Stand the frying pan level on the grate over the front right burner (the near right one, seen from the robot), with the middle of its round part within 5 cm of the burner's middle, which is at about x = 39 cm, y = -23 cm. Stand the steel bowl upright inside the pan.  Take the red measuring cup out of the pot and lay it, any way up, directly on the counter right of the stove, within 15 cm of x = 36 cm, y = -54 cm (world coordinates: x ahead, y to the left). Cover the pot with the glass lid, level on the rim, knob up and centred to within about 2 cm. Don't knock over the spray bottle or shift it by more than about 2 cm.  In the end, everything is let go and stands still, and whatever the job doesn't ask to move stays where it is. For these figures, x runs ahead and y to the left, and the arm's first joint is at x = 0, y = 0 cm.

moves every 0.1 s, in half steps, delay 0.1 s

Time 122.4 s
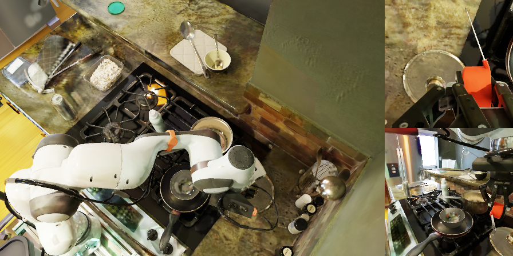C563 R534776320504600497406505534030e415681307

R541506438506496505490
R542522439506496505490
R542536439506496505490
R544548435505494507490
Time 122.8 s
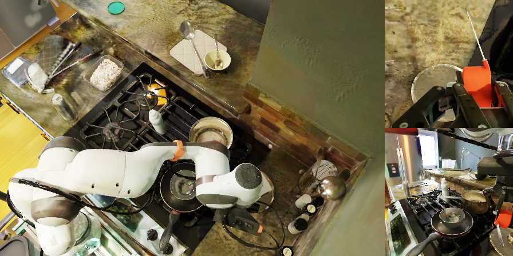C563 R536777308502600498406503534030e418682306

R541542449504494505490
R539558464503496504490
R536572478504496502490
R537588485504496500490
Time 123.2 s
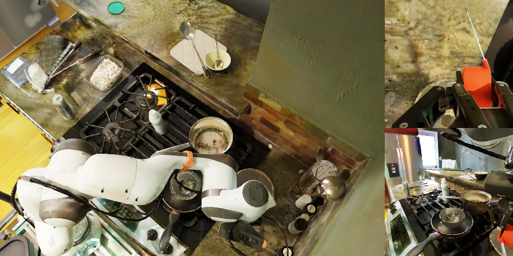C563 R538783300499600498406500533030e423684306

R537578490504496497490
R533586492505496496490
R529592497505496496490
R523600498505496496490
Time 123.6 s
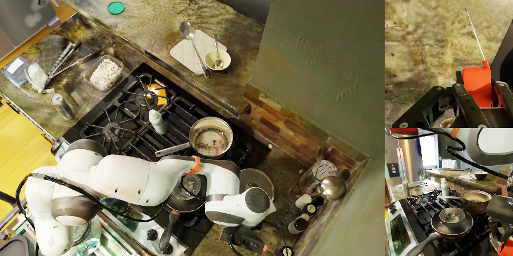C563 R540795298498600498406499533030e428688307

R522584500505496496490
R522580500505496496490
R521570502506496496490
R521564502506496496490
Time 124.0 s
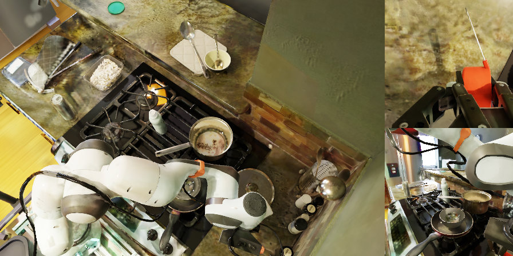C563 R540806298498600498406499533030e432691309

R521558502507496495490
R522544500505496494490
R521538502505496494490
R521534502505498496490
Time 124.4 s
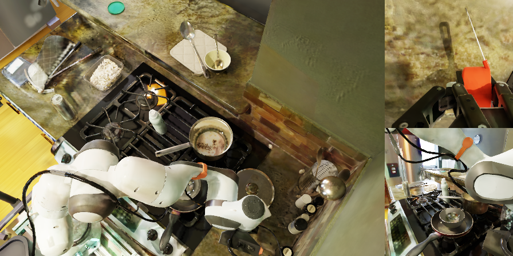C563 R540813298498600498405499533030e435693310

R521532502506498496490
R520534501506498496490e522516489
R522528500505498496490
R521528499505498496490
